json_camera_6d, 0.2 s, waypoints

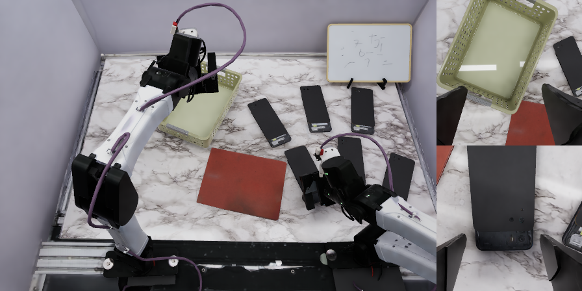R 300 136 956, -16 -13 98, 95 -28 12, 92. L -70 -172 888, 8 -35 93, 99 -5 -10, 92. Camera 940, -2 -49 -87
{"right": {"position": [0.300, 0.136, 0.956], "rotation": [-0.257, -0.952, -0.167, 0.953, -0.279, 0.122], "gripper": 0.092}, "left": {"position": [-0.070, -0.172, 0.888], "rotation": [-0.080, -0.935, -0.347, 0.994, -0.047, -0.103], "gripper": 0.092}}

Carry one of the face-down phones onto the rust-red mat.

{"right": {"position": [0.299, 0.136, 0.964], "rotation": [-0.262, -0.950, -0.171, 0.950, -0.284, 0.126], "gripper": 0.092}, "left": {"position": [-0.070, -0.172, 0.888], "rotation": [-0.080, -0.934, -0.347, 0.994, -0.047, -0.103], "gripper": 0.092}}
